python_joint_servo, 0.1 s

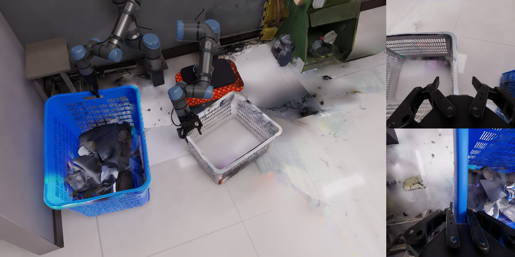R joints -134 -97 -109 -58 99 -124, 315 -667 354, 17 4 -98, 97 -20 16, 26. L joints -117 -145 -52 -49 112 -37, 799 -214 303, 50 16 -85, 25 -97 -3, 87. Camera 1612 -508 1650, -54 19 -82, 35 94 -1
right.servo_j([-2.346, -1.699, -1.911, -1.007, 1.723, -2.157])
right.gripper.move(0.026)
left.servo_j([-2.038, -2.533, -0.914, -0.852, 1.950, -0.648])
left.gripper.move(0.087)

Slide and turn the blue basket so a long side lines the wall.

right.servo_j([-2.348, -1.699, -1.901, -1.002, 1.724, -2.160])
right.gripper.move(0.000)
